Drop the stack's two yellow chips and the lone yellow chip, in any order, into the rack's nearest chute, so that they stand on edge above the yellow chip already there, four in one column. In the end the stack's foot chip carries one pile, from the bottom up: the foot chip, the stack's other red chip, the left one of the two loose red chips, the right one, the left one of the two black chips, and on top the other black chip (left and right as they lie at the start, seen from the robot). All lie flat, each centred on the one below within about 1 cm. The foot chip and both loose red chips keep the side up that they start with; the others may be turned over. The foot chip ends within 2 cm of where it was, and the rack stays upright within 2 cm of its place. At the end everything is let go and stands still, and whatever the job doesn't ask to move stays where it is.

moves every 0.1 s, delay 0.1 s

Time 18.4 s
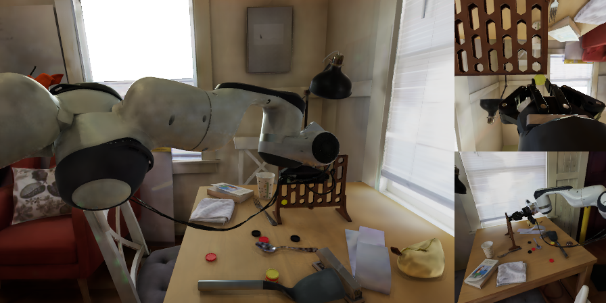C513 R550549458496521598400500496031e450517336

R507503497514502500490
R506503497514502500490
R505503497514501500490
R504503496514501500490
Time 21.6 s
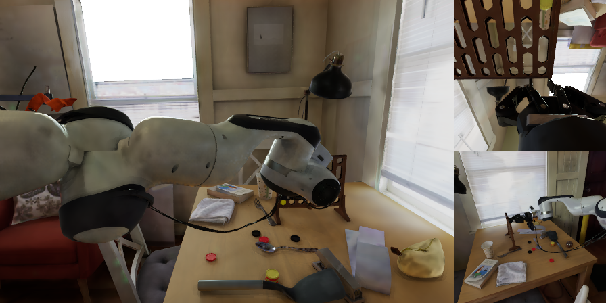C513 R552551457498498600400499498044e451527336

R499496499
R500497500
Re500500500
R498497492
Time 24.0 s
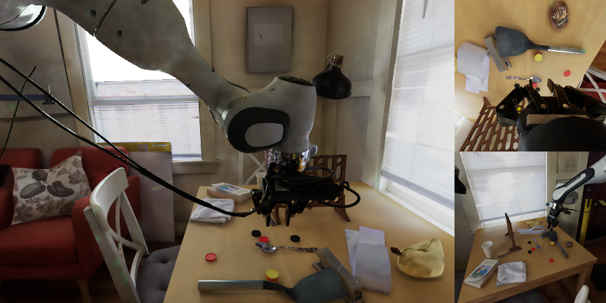C513 R528582379499598519400499498044e433467319

R494545502478499499505
R499544509486499500500
R503542513492498499500
R507536517496498498500
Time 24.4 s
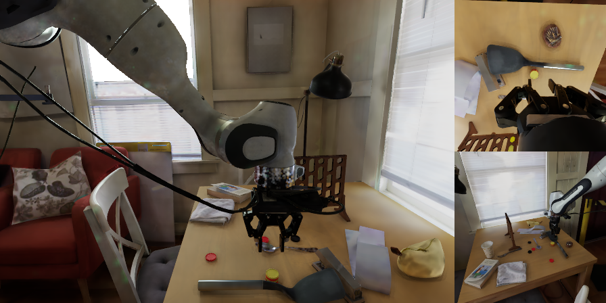C513 R524596373497600501400497498049e434470325

R511530521498498497500
R511523524499498497500
R511518526499498497500
R512510527499498497500
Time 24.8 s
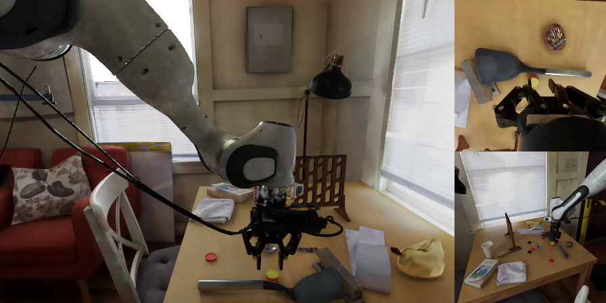C513 R524604372497600500400497498049e437473326

R513505527499498497500
R513501527499498497500
R514500528500498496500
R513500528500498496500
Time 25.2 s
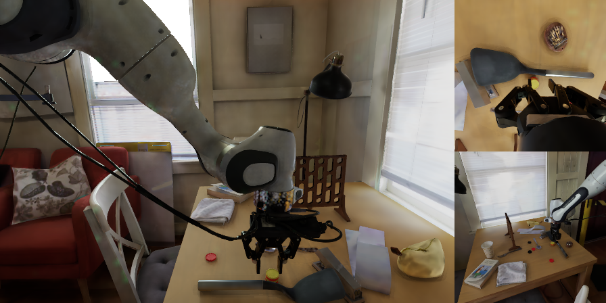C513 R524606372497600500400497498049e438475327

R513500527499498497500
R513500525499499497500
R514497519
R514494511
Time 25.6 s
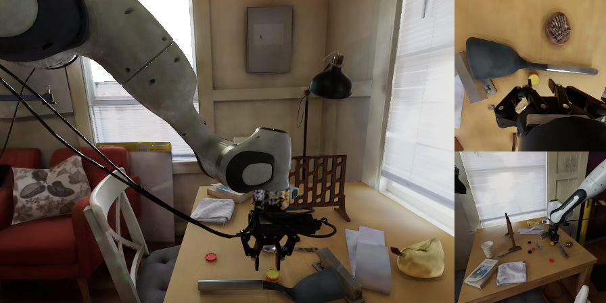C513 R524608378498600499400498497049e438476329

R512492503
R508493498
R502495496
R497498497
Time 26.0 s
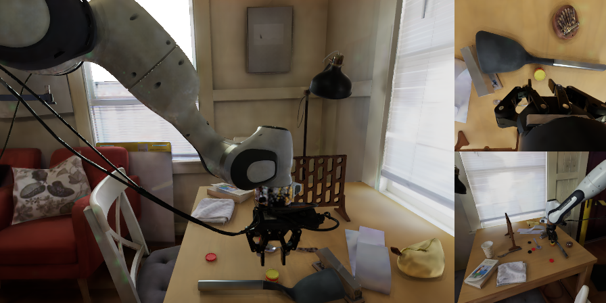C513 R528606379501600500400501497049e439478330

R495499499
R495499499
R496499500
R497499500
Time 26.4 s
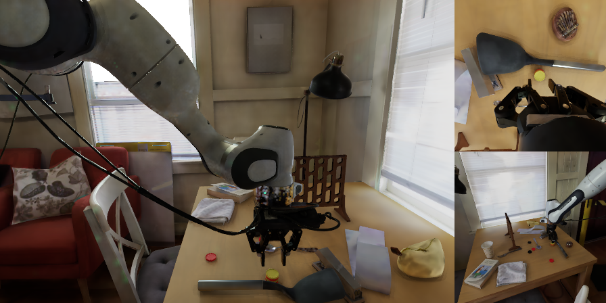C513 R527606378500600499400500497049e439478330

R497498500
R498498500
R498498500
R498498500
R498498500
R498499499
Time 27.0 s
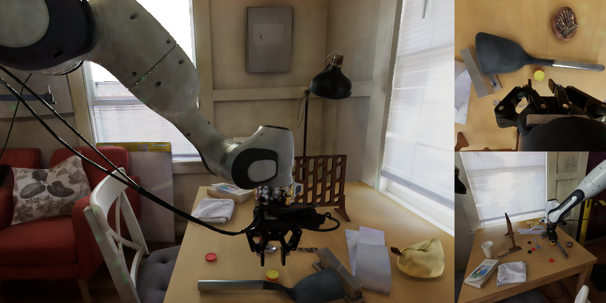C513 R527606379500600500400500497049e439478330

R498499499
R498499499
R498499499
R498503498
R498508497
R499512497
R500515497
R502515499
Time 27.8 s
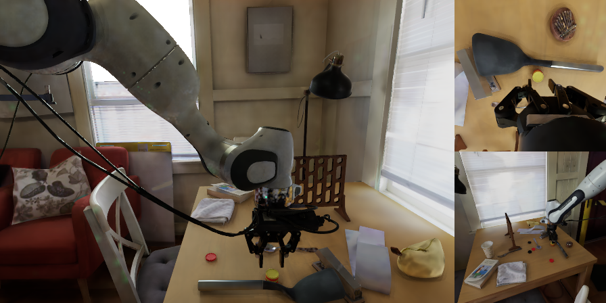C513 R526607378498600499400498497049e439478330

R504515500
R506513501
R507512502
R508511502501499498500
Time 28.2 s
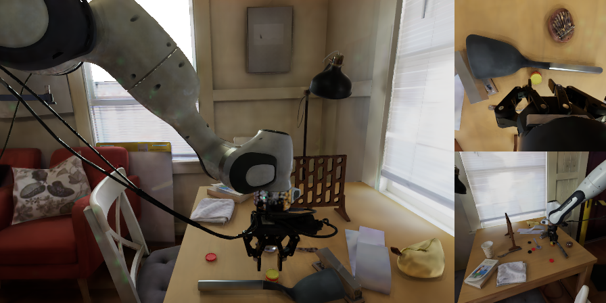C513 R525609377497600499400497498049e439478330

R508510503502499497500
R508509503501499498500
R506507502
R505504501
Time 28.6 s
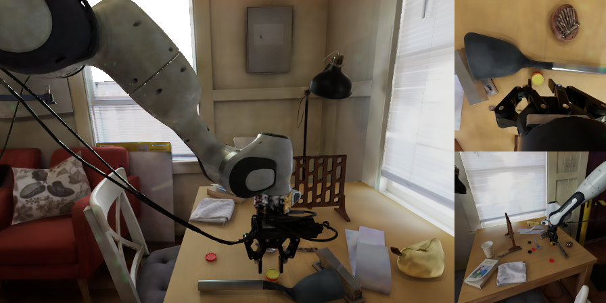C513 R525611377499600500400499497049e440479330

R505500501
R505498501
R503498500
hold
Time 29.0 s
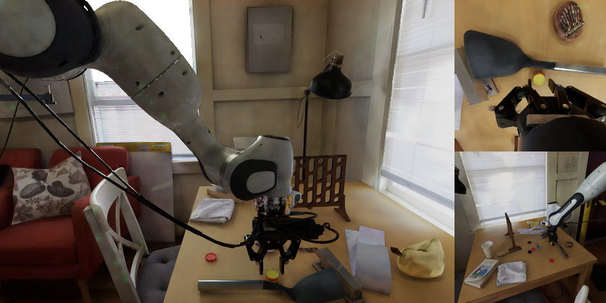C513 R527611378500600500400500497049e440480330

hold
hold
hold
hold
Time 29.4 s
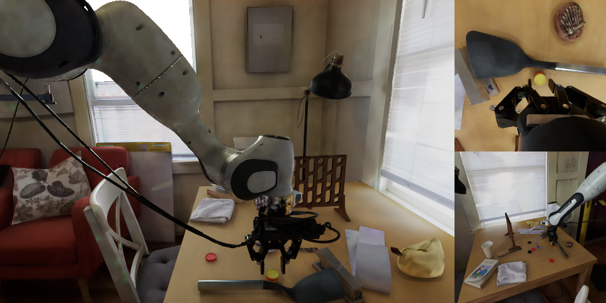C513 R527611378500600500400500497049e440480330

R499499500500500500473
R499499500500500500473
R499499500500500500476
R499499500500500500486
